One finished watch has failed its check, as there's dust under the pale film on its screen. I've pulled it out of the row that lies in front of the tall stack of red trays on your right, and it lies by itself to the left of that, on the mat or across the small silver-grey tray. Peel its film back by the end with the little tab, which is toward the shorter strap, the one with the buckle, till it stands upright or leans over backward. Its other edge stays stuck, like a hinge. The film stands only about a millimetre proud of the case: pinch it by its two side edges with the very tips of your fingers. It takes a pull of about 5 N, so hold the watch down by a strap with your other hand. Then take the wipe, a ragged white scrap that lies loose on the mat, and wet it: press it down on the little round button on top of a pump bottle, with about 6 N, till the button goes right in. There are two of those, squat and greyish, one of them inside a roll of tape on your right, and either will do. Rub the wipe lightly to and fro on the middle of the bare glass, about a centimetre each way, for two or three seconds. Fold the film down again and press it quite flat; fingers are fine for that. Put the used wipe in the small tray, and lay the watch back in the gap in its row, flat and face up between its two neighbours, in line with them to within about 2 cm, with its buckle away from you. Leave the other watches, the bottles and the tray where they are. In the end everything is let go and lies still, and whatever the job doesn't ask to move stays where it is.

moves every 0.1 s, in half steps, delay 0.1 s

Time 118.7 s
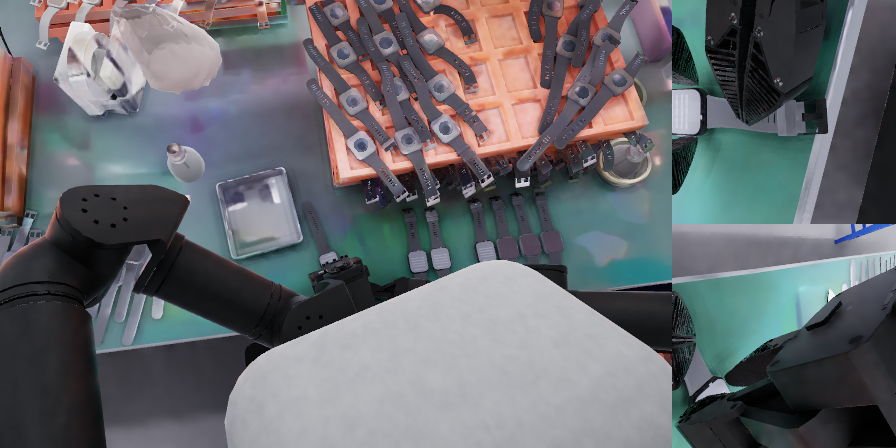C576 R502719270415551513516501599000e622629251 L498720284488595529407499464040e435616270

R508516497
R508516497
R508516497
R508516497 L500498500
R508516497
R508516497 L500498500500500500481
R508516497 L500498502502500500481
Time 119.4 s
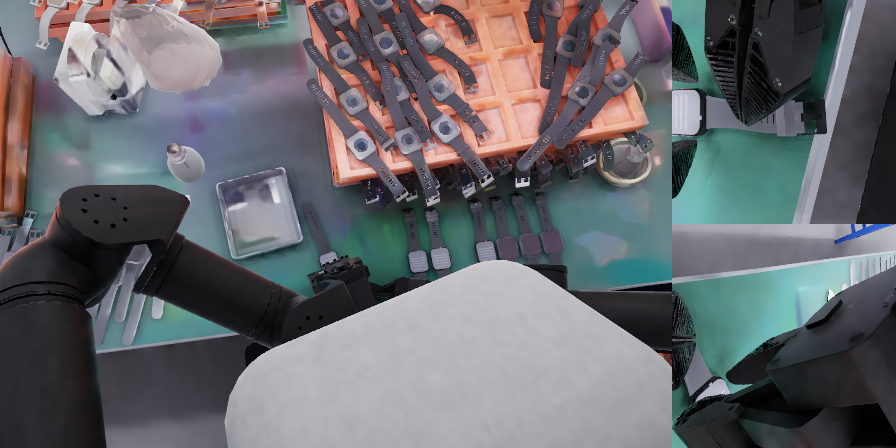C576 R502719270415551513516501599000e622629251 L498720284488595529407499464040e435616270

R508516497 L500498502502500500485
R508516497 L500500502500500500489
R508516497 L500500502500500500489
R508516497 L500500502500500500489
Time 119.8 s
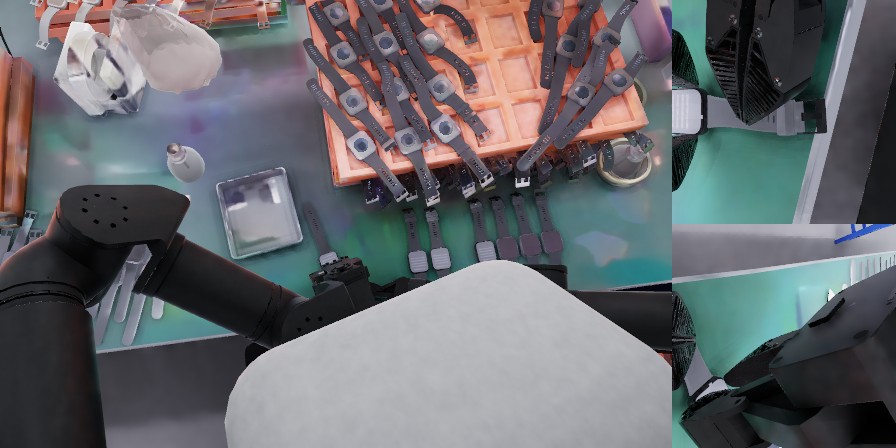C576 R502719270415551513516501599000e622629251 L498719284488595529407499464034e435616270

R508516497
R508516497
R508516497
R508516497
R508516497
R508516497
R508516497
R508516497
R508516497
R508516497
R508516497
R508516497
R508516497
R508516497 L500502502500500500514
R508516497 L500502502500500500508
R508516497 L500500502500500500506
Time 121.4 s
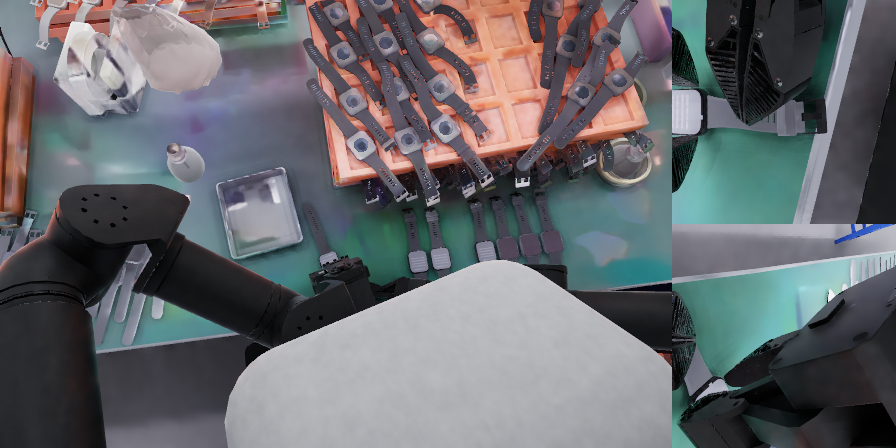C576 R502719270415551513516501599000e622629251 L498720285488595529407499464041e435616270

R510516497 L500500496
R508516497 L500500496
R508516497 L500500496
R510516497
R510516497 L500502498
R508516497 L498502498500500500481
R508516497 L500502498500500500481
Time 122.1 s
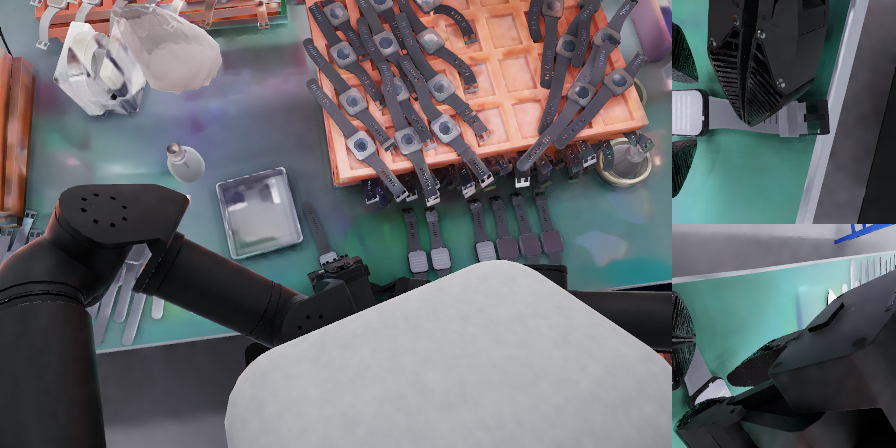C576 R502719270415551513516501599000e622629251 L498720285488595529407499464037e435616270

R510516497 L500502498500500500486
R510516497 L500502500500500500489
R508516497 L500502500500500500489
R508516497 L500502500500500500489
R510516497
R510516497
R508516497
R508516497
R510516497
R508516497
R508516497
R510516497
R508516497
R508516497
R508516497
R508516497
R508516497
R511516495 L500498500487500493490
R508516497 L500494500471500487490
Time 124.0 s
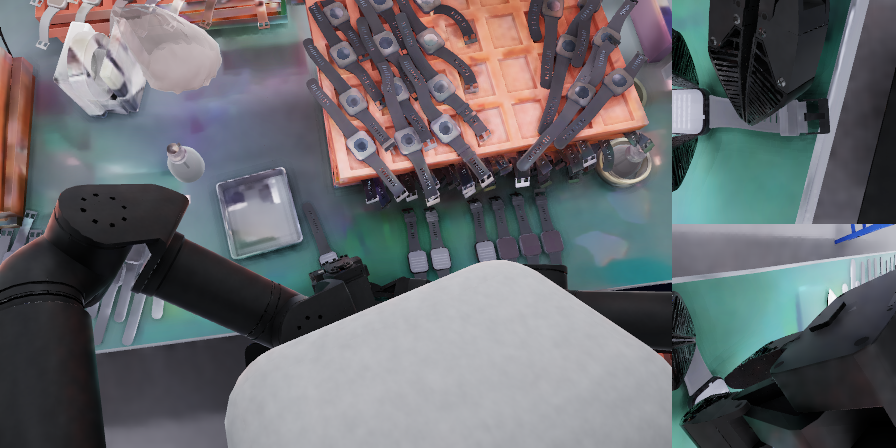C576 R502719270415551513516501599000e622629251 L498719285490596525407500464034e432615270

R508516497 L500492502465500486490
R510516497 L500490502465500486490
R510516497 L500488504465498486490
R508516497 L500488504463498486490
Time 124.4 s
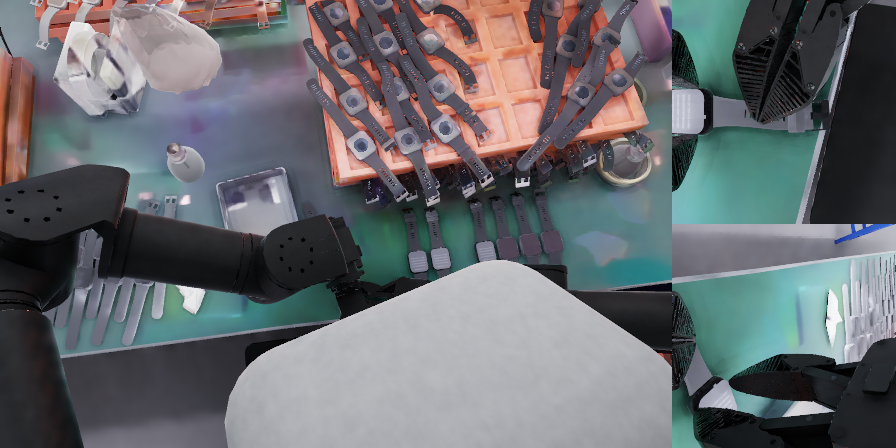C576 R502719270415551513516501599000e622629251 L498718284498600503407500464034e425610269

R510516497 L499490506465500486490
R510516497 L499490508465500484490
R510516497 L499492508465500486490
R510516497 L499492508465498486490e529504513
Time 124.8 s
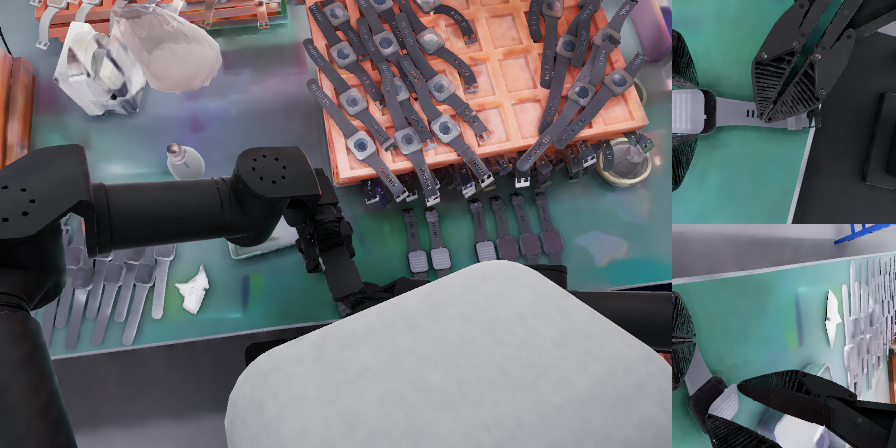C576 R502719270415551513516501599000e622629251 L498716285510596473407500464034e426609269

R510516497 L499494508465498486490
R510516497 L499494510465500486490
R510516497 L499498508481500494514
R510516497 L502502504496500500509
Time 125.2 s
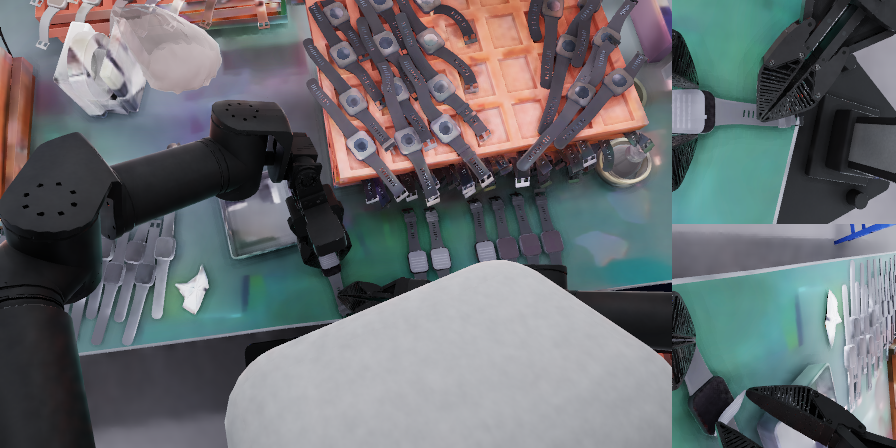C576 R502719270415551513516501599000e622629251 L497715285517587454407500464034e431612271

R510516497 L502502500500500500506
R510516497
R510516497
R510516497
R510516497 L503506490510500503500
R510516497 L506510481519500508500
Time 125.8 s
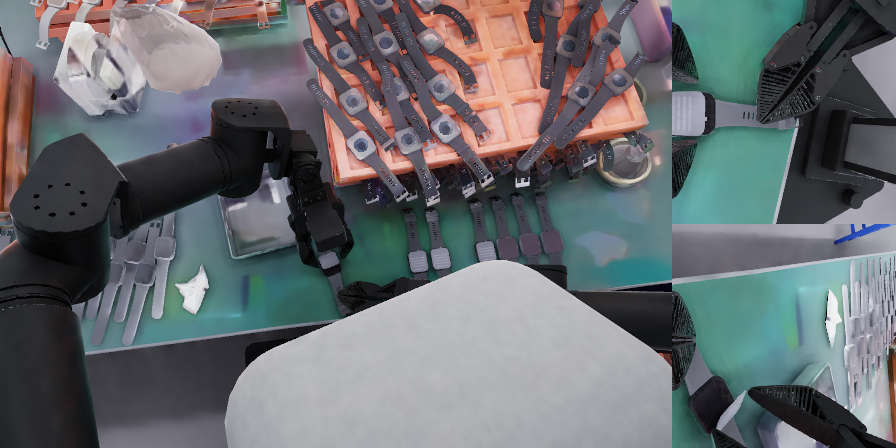C576 R502719270415551513516501599000e622629251 L498716286517588456407499463041e431612271

R510516497 L511506471521502508500
R510516497 L508500479512502503500
R510516497 L508500479516502504500
R510516497 L506506484525500509500
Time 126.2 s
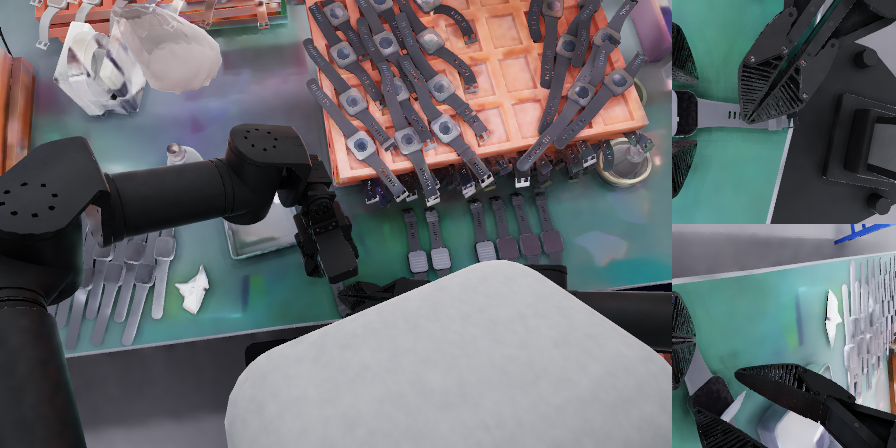C576 R502719270415551513516501599000e622629251 L499717282512593466407499464041e427609270

R510516497 L511500475518502506500
R510516497 L505496486519502506472
R510516497 L498494502529500511472
R510516497 L502494496531502511479
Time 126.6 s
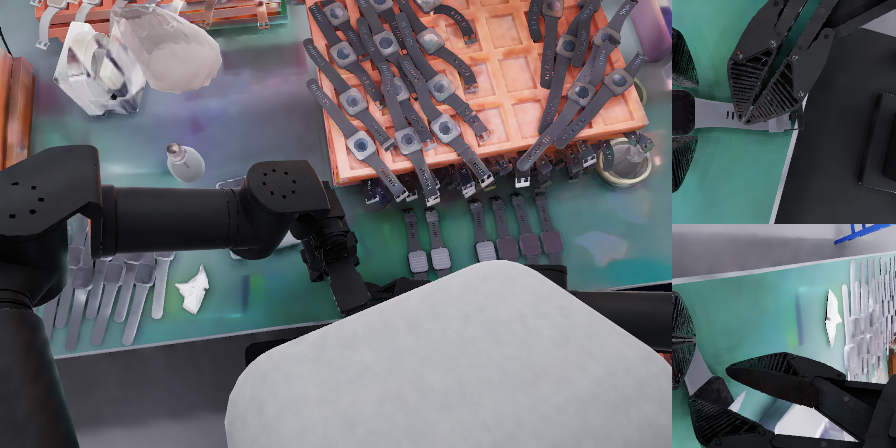C576 R502719270415551513516501599000e622629251 L500717281505599486407500463021e425608270

R510516497 L501496494531502511492
R510516497 L496498502517502508500
R510516497 L493498509e507484509
R510516497 L490498517e503484506
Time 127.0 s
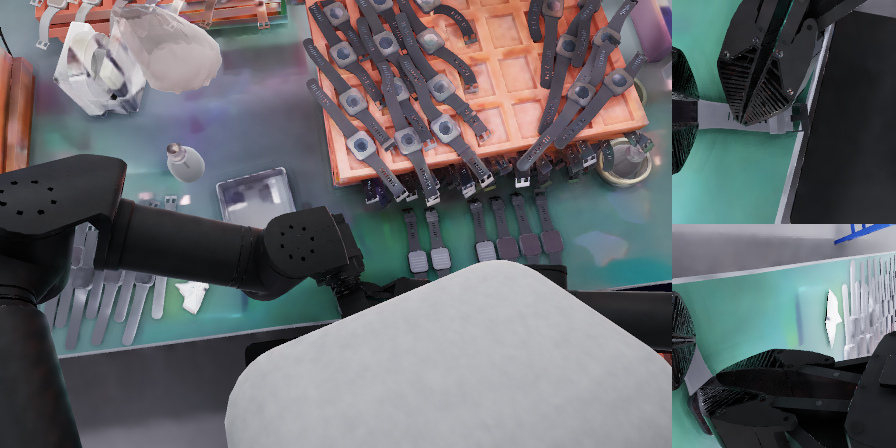C576 R502719270415551513516501599000e622629251 L500717281500600499407500464014e426607270

R510516497 L497496514
R510516497 L496492516
R510516497 L494490519
R510516497 L494488521
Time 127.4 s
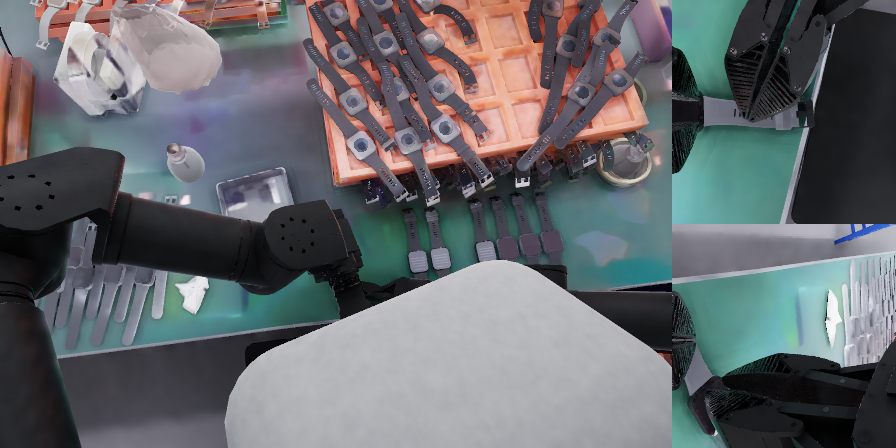C576 R502719270415551513516501599000e622629251 L499716282499600498406499465014e426605271

R510516497 L493488525
R510516497 L493488529
R511516495 L491488531
R511516495 L491490533506496501500
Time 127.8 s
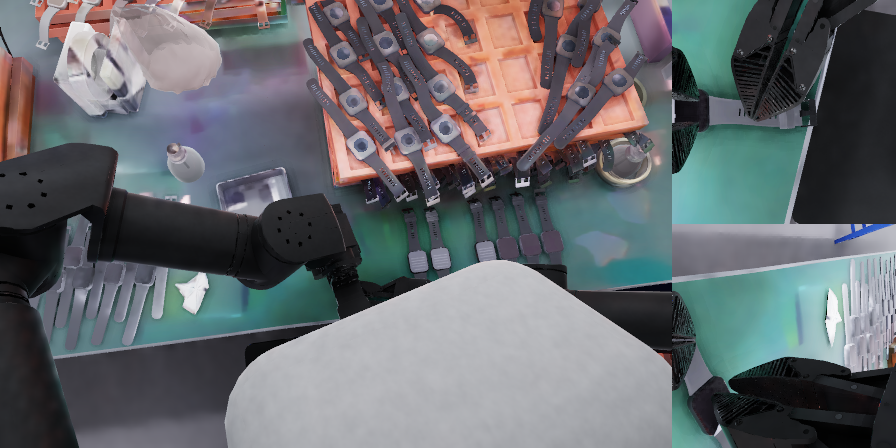C576 R502719270415551513516501599000e622629251 L499715283500600498406499466014e426604271

R509516495 L489492533506496501500
R509516493 L486490539
R509516493 L483488547
R511516493 L483492551506496501500
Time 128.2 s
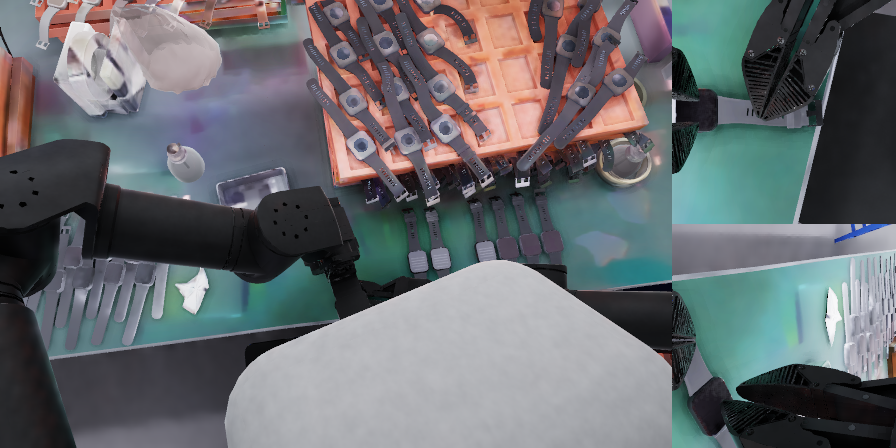C576 R502719271415551514516501599000e622629251 L498713285500600498406499466014e425603271

R511516493 L483496549504496500500
R511516493 L489498531
R511516493 L489500529
R511516493 L489500527
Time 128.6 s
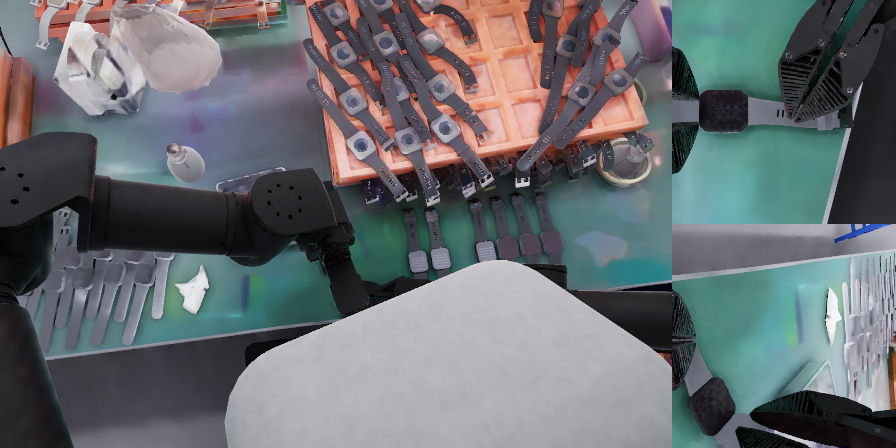C576 R502719271415551514516501599000e622629251 L496713291500600498406499465014e424602271

R511516493 L489500529
R511516493 L492498521
R511516493 L494498518
R511516493 L497492514504498500511
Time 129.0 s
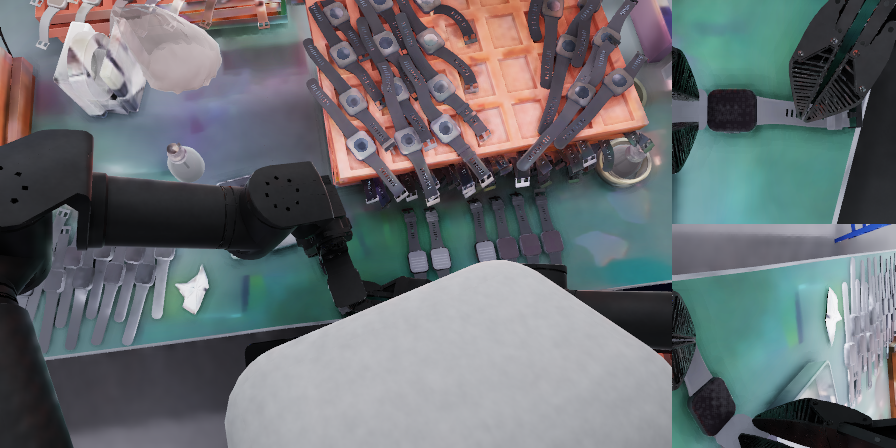C576 R502719271415551514516501599000e622629251 L495713292500600498406499465014e424601272

R511516493 L497486512504498500511
R511516493 L497482510504498500509
R511516493 L497484506e500482504
R511516493 L498490504e502486504
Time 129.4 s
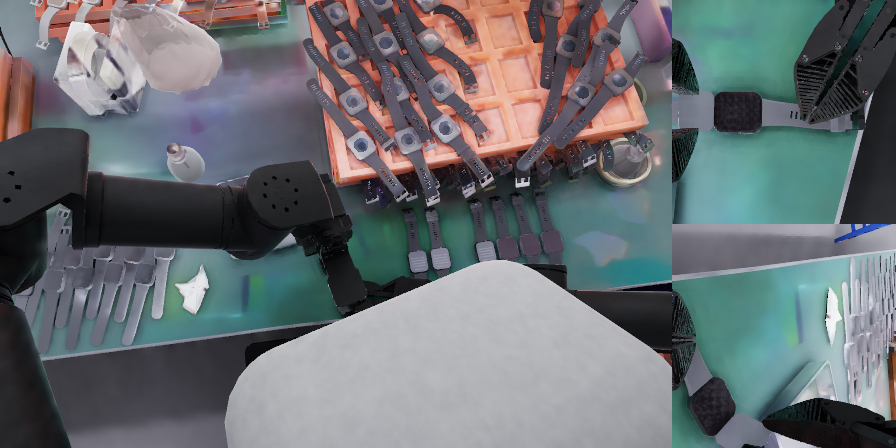C576 R502719271415551514516501599000e622629251 L495711293500600500407500464024e424600272

R507506495 L498486498500500500516
R505498494 L499480492500500500516
R505498494 L495482493500500500519
R504498496 L494488495500500500511
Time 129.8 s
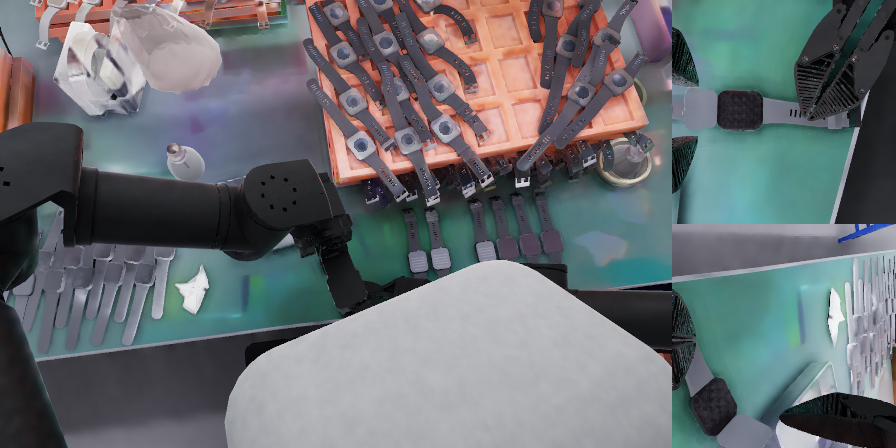C576 R502719270416552513516501599000e622629251 L495708292500600500407500464038e423598272

L494492497500500502507
L494494497
L494494497
R498498498 L494494495
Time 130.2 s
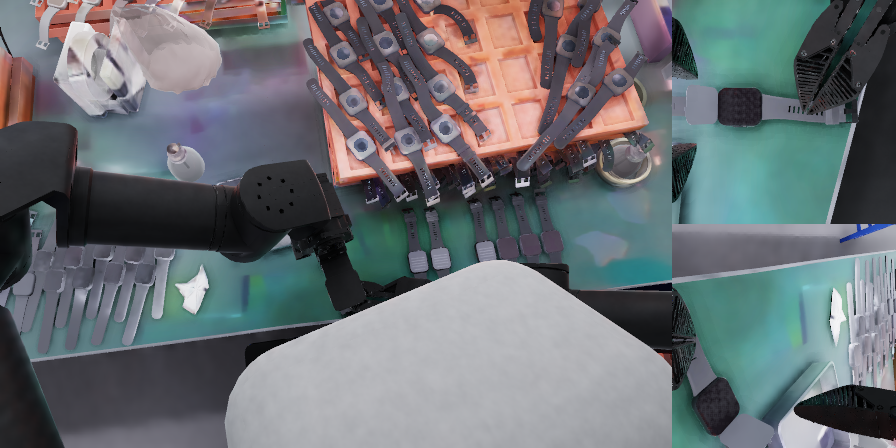C576 R503719270416553513516501599000e622628251 L494707291500600500407500464047e422597271

R498498498 L494494495
R498498498 L494496497
L494498501
L496498502
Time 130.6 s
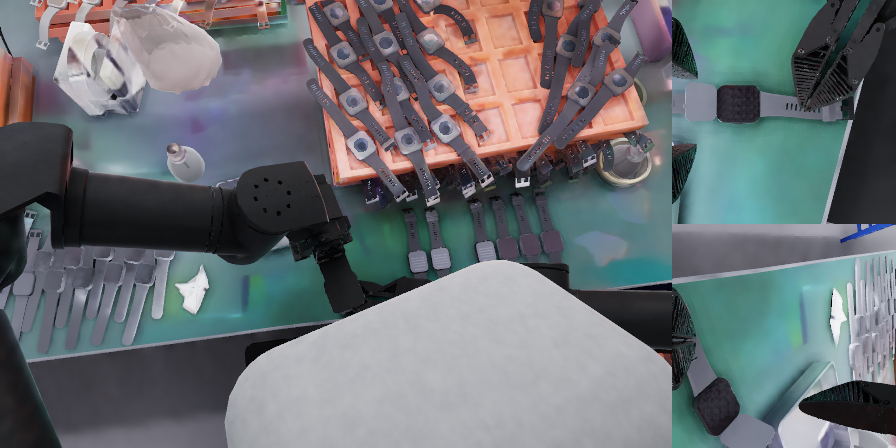C576 R503719270416553513516501599000e622628251 L493706291500600500407500464047e421596271

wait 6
L491502505502502500500e492496497
L466506515508510499500e479486490
L435510528514520499500e460472480
L403512526518528502500e445462470
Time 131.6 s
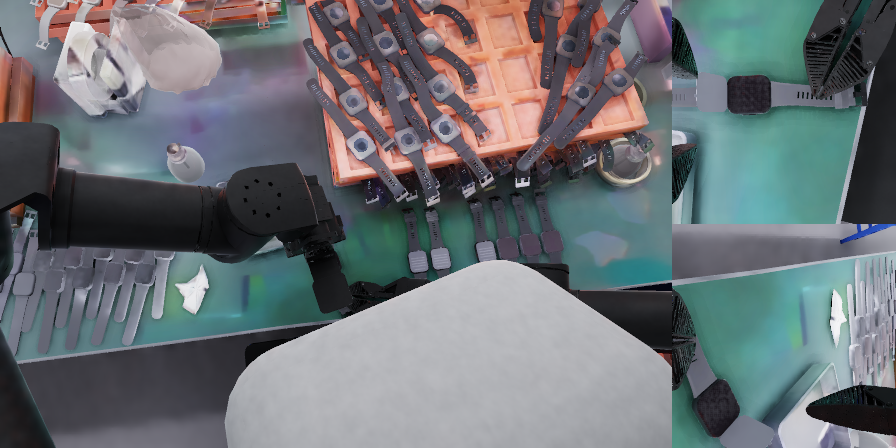C576 R503719270416553513516501599000e622628251 L489706293500600504405501470047e418594269

L380512514516534504500e434456457
L361514488510538505500e429452447
L351516461503538506500e428452436
L352516431495538506500e431458429
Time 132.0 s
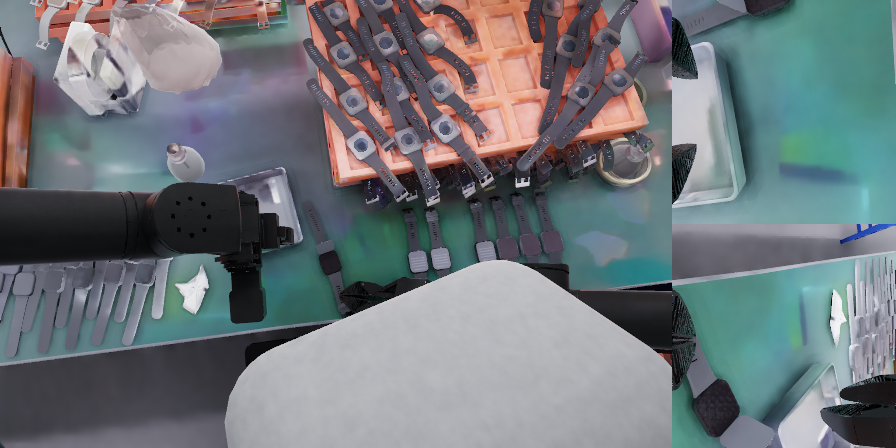C576 R503719270416553513516501599000e622628251 L461709293500599515400500501047e404585259

L363516408487534505500e437466425
L378514397483528504500e449474429
L404512398482522502500e458482437
L432508415486514501500e471490449
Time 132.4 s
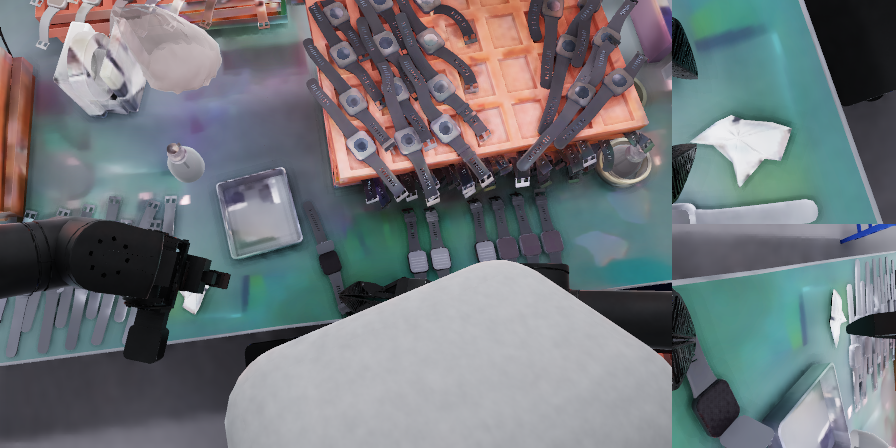C576 R503719270416553513516501599000e622628251 L438712276500600506402498522047e394579247

L461504448492508499500e483494468
L486502477e493498487
hold
hold
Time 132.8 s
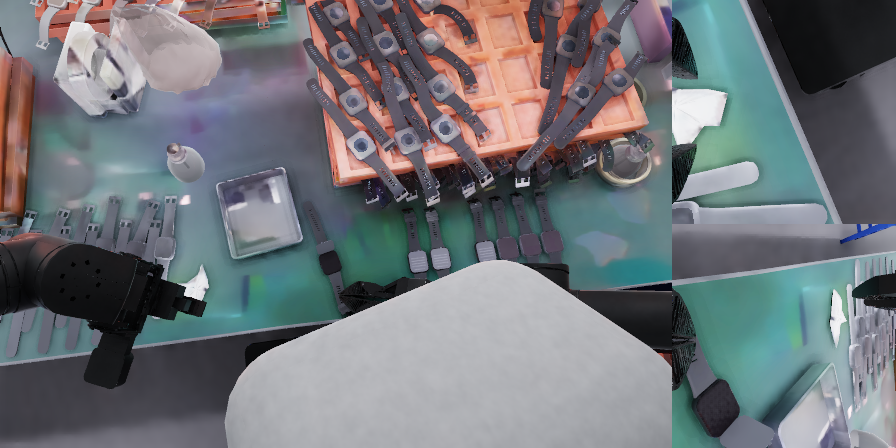C576 R503719270416553513516501599000e622628251 L430713266499600501404499527047e390578241

hold
hold
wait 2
L502512500
L502524500
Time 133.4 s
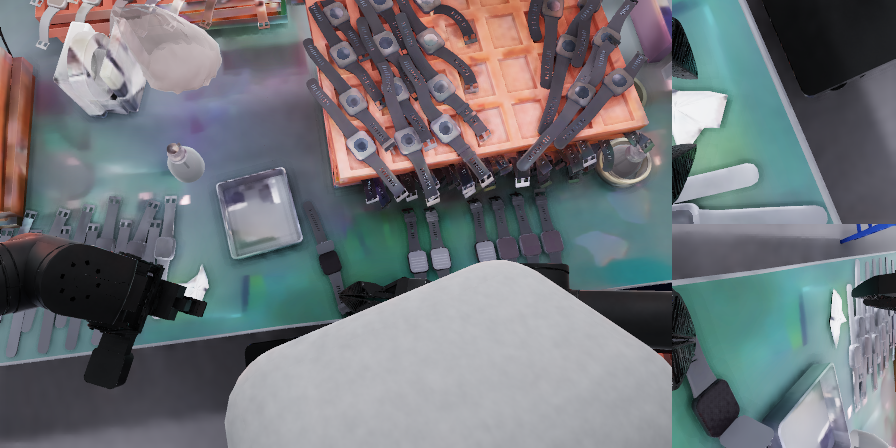C576 R503719270416553513516501599000e622628251 L431713266500600501404500527047e390578241

L502530498
L502530498
L502528498
L500526498498498500500
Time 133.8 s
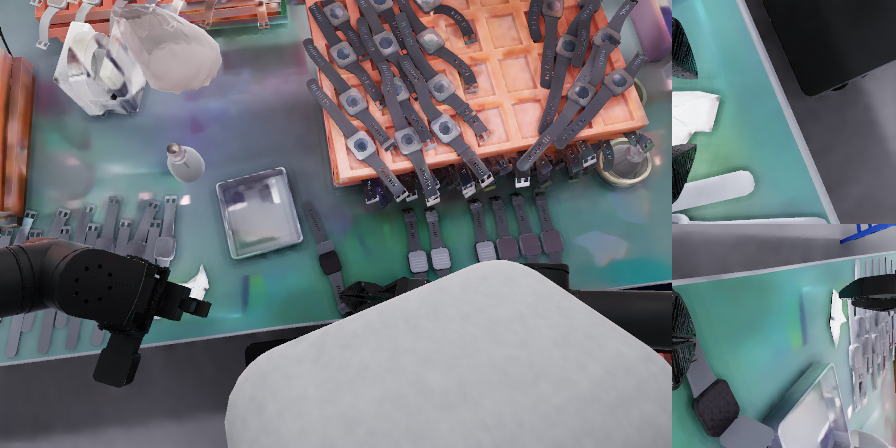C576 R503719270416553513516501599000e622628251 L431719266500600501404500527047e392581244

L500518500
L500514500
L502514500
L500510500500500500468
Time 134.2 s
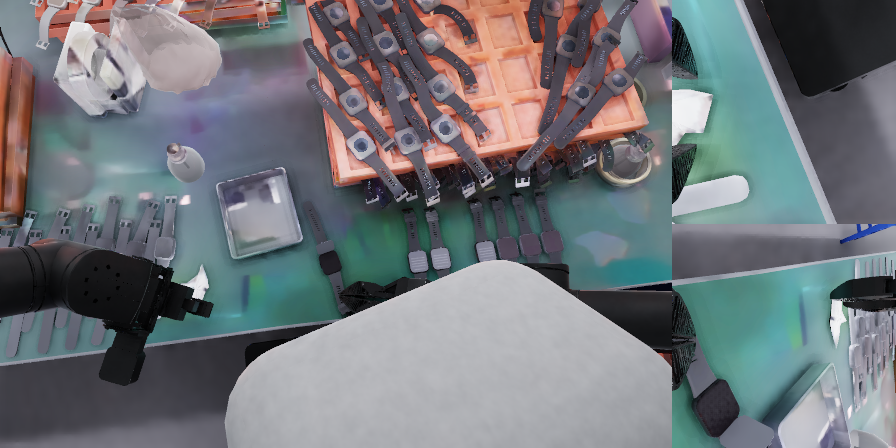C576 R503719270416553513516501599000e622628251 L431722266500600500404500526047e393583246

L500504500500500500468
L500500502500500502476
L498500500500500502486
L498500500500500500486
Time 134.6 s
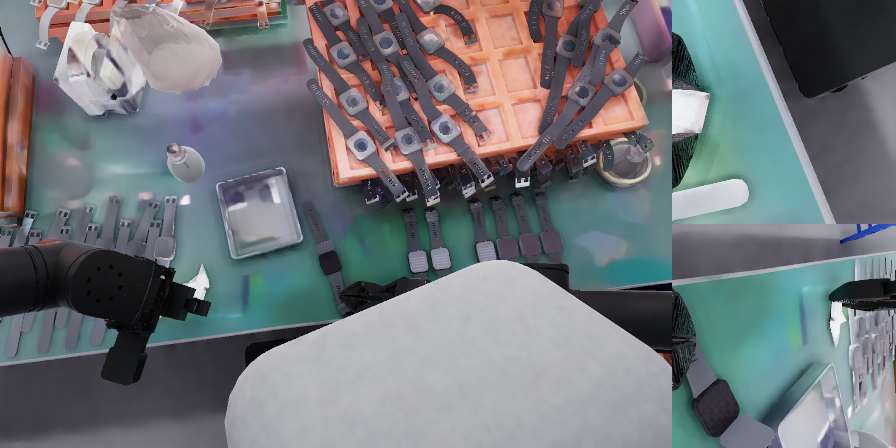C576 R503719270416553513516501599000e622628251 L432722266500600500404500527030e393583246

L498500500500500500486
L498488500
L498476500
L500470502
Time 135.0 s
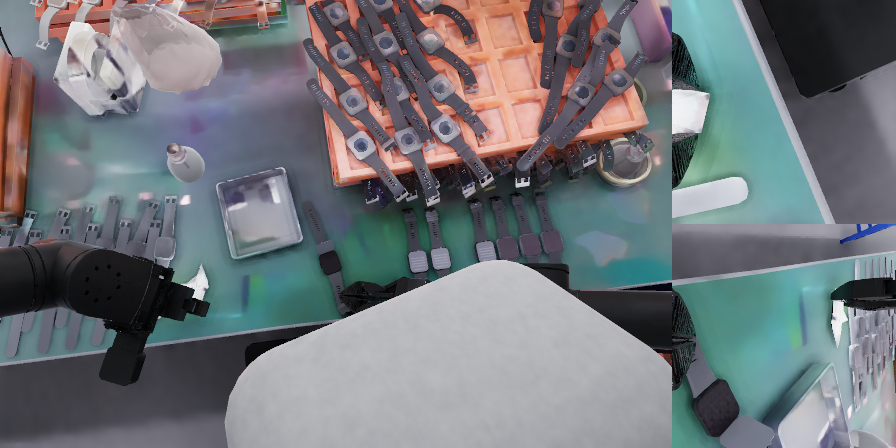C576 R503719270416553513516501599000e622628251 L432721266500600500404500527030e392583245

L500470502
L500468502
L500468502
L500478502
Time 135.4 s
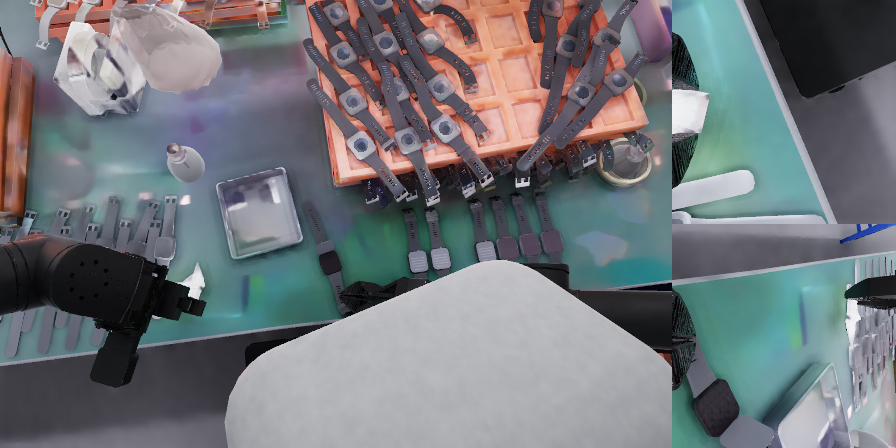C576 R503719270416553513516501599000e622628251 L431714266500600500404500527030e391579242

L500492502e493502487
Le495506491
hold
hold
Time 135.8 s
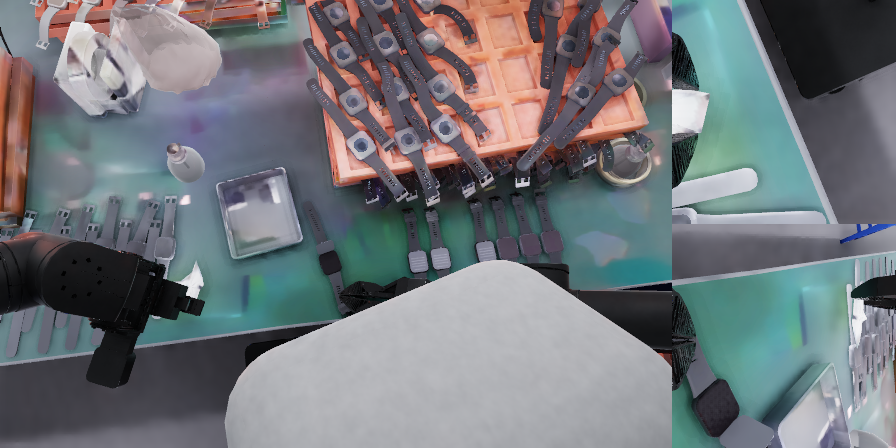C576 R503719270416553513516501599000e622628251 L432713266500600500404500527030e390579240

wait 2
L499492508502498500490
L498484518
L500478524504498500490
L499476528
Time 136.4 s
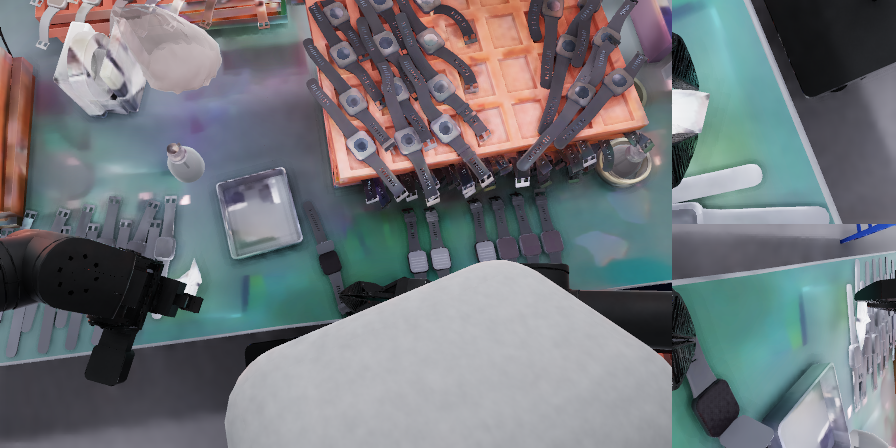C576 R503719270416553513516501599000e622628251 L431711269500600501403499526030e390578240

L500476524504496498490
L499478526
L500478524504498498490
L500484520
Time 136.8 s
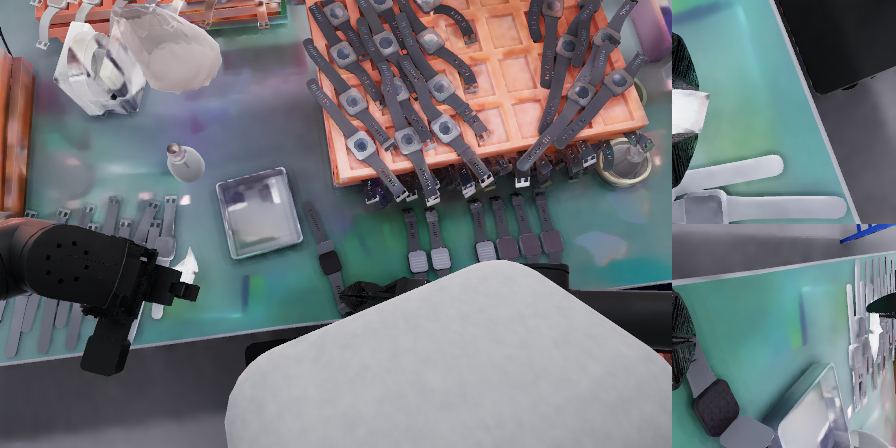C576 R503719270416553513516501599000e622628251 L430707273500600503403499524030e389576239

L502484520502498498490
L502482522502496498490
L501480528
L499482526504498498490
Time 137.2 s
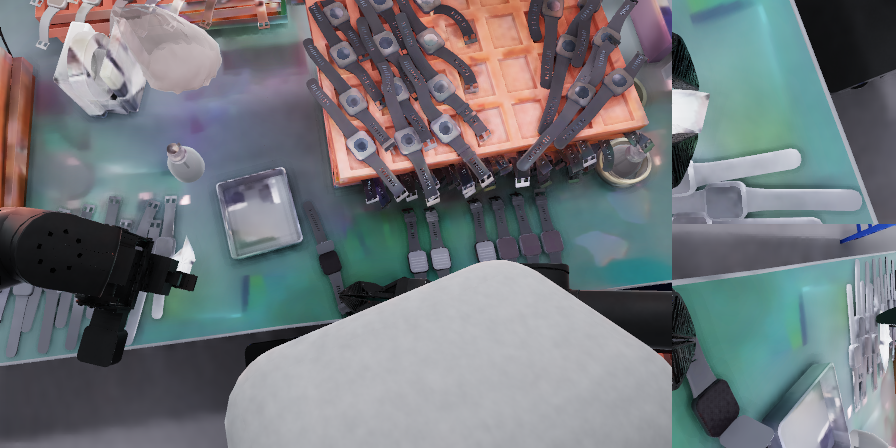C576 R503719270416553513516501599000e622628251 L430704277500600505402499522030e389574239

L501480528
L501480526502496498490
L501480530
L500486522504498498490
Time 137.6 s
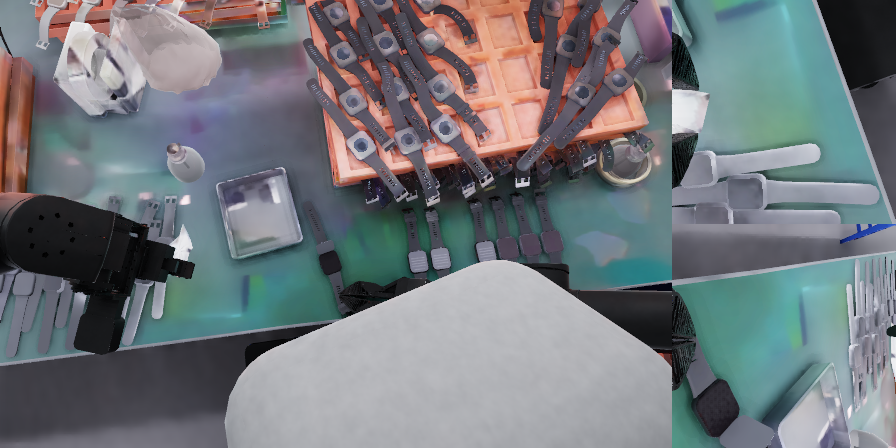C576 R503719270416553513516501599000e622628251 L429701281500600506402499520030e390572239

L502486522
L502486522502498498490
L501484530504498498490
L501484530
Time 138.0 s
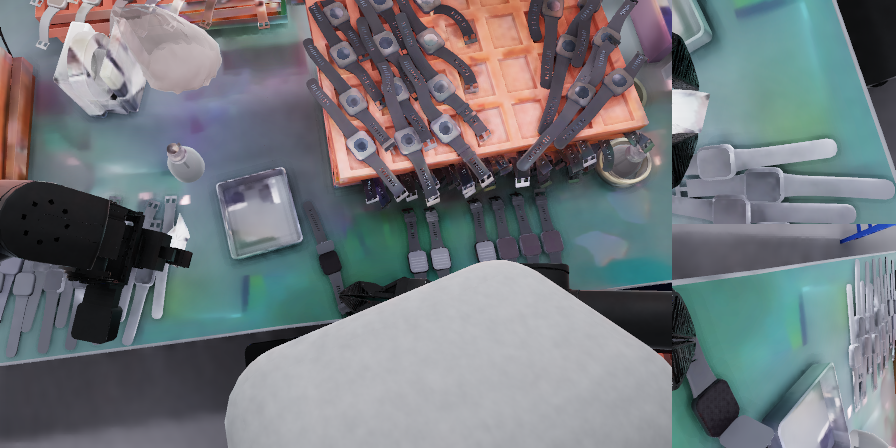C576 R503719270416553513516501599000e622628251 L429698287500600509402498519030e390571240

L501484528502498498490
L501482530504496498490
L501482530
L500488522
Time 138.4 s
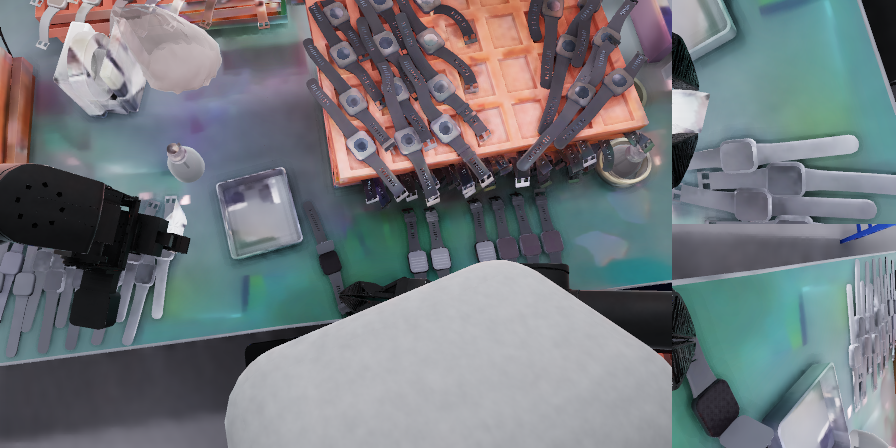C576 R503719270416553513516501599000e622628251 L428695292500599511401499516030e391570241

L502488524502498498490
L501488526504498498490
L501488530
L501488530504498498490
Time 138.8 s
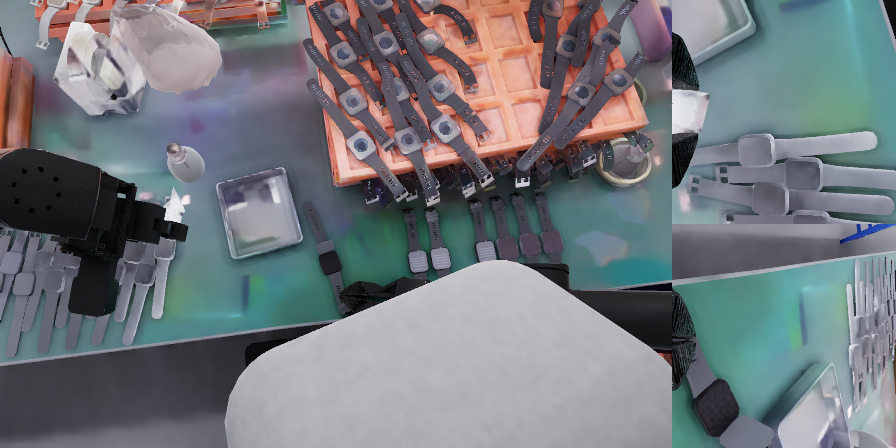C576 R503719270416553513516501599000e622628251 L428693297500599513401498515030e392569242

L501488530
L501488528502496498490
L501488530
L502492520502498498490
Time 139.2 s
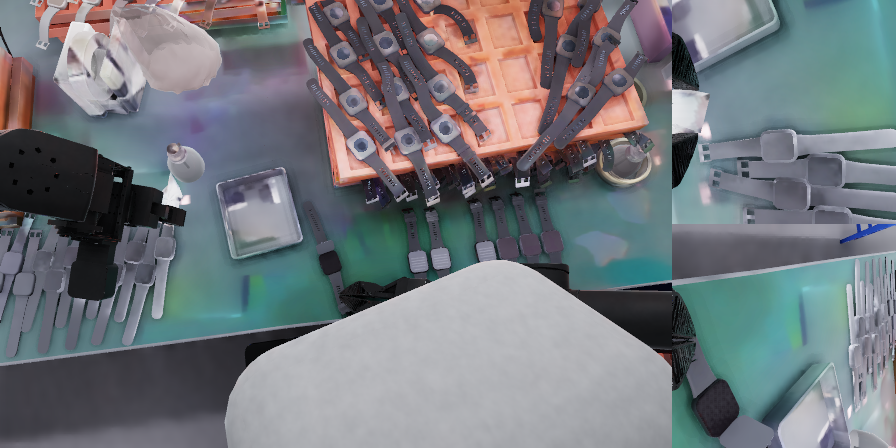C576 R503719270416553513516501599000e622628251 L427691303500599514401498513030e394568244

L502492522
L502494524502498498490
L501492530504498498490
L501494528504498498490
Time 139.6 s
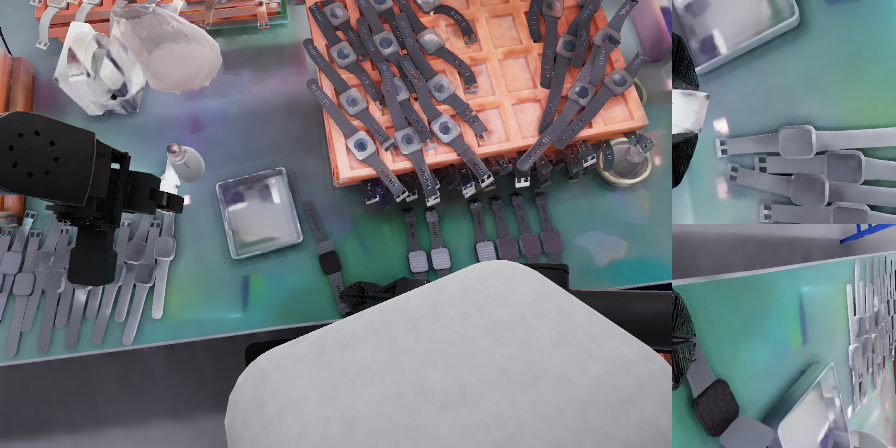C576 R503719270416553513516501599000e622628251 L426690307500599516401498512030e395567246

L501492530502498498490
L503492528502496498490
L501492528
L502496520502498498490
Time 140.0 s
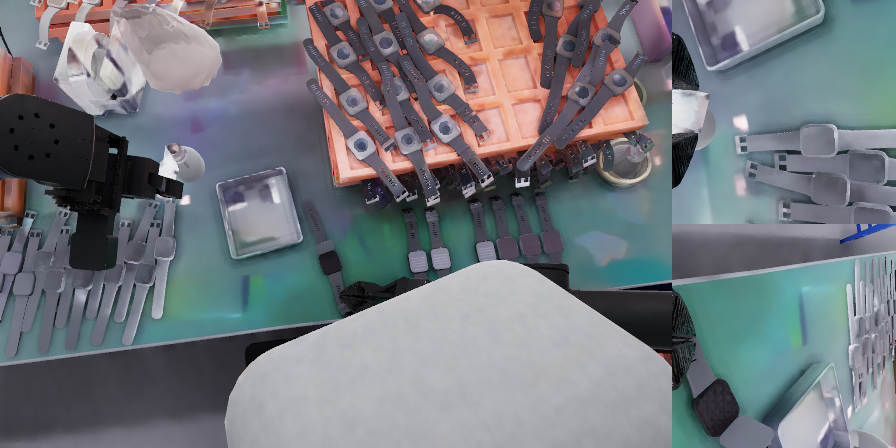C576 R503719270416553513516501599000e622628251 L426688313500598518400498509030e397566249

L502496522
L501496526502498498490
L501496530504498498490
L503496528
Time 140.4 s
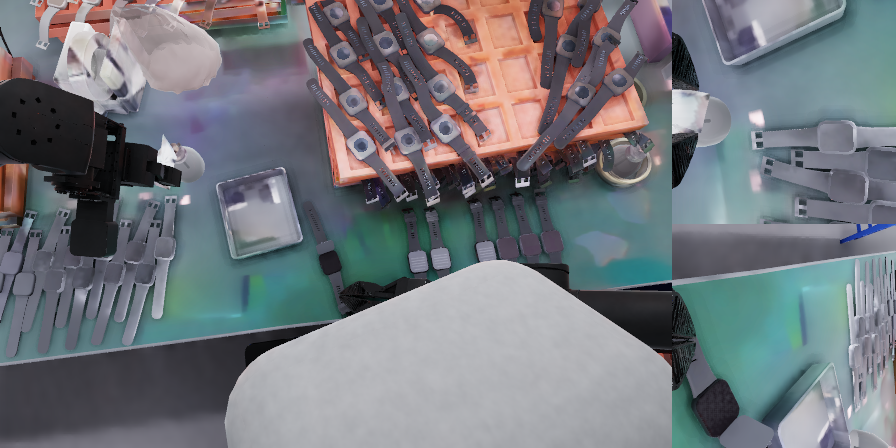C576 R503719270416553513516501599000e622628251 L425687318500598520400498508030e399566251

L501496528502498498490
L503496530502496498490
L503498528502498498490
L504496524502498498490
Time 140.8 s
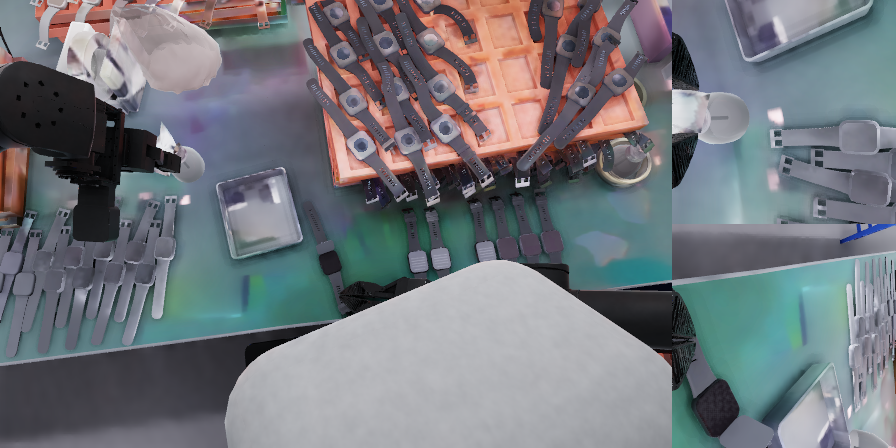C576 R503719270416553513516501599000e622628251 L425686324500598522400499506030e401567254

L502498520
L502500518502500498490
L502500518
L502500518502498498490
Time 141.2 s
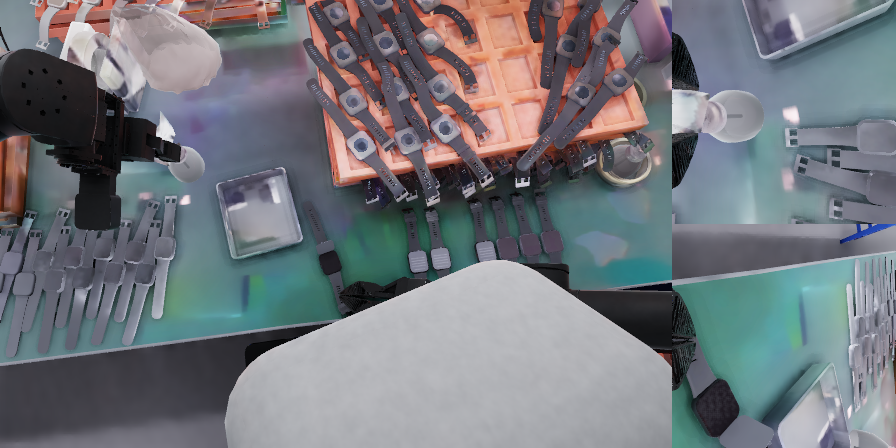C576 R503719270416553513516501599000e622628251 L424686328500597523400499505030e402567255

L502498516
L505500513
L505500513
L505500511502500498490
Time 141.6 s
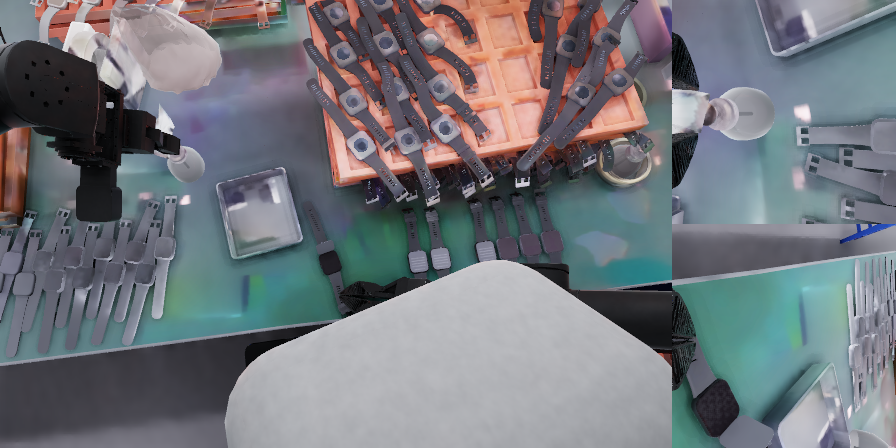C576 R503719270416553513516501599000e622628251 L424686331500597524400499504030e403567257

L503500510
L503500508
L503500510500498498490
L505500511
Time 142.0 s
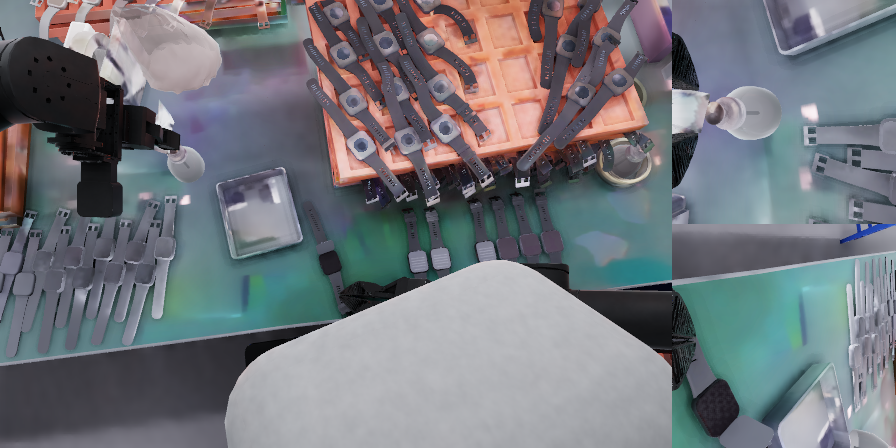C576 R503719270416553513516501599000e622628251 L424686333500597525400499503030e404568258

L505500509
L505500509
L505500511502500498490
L505500511
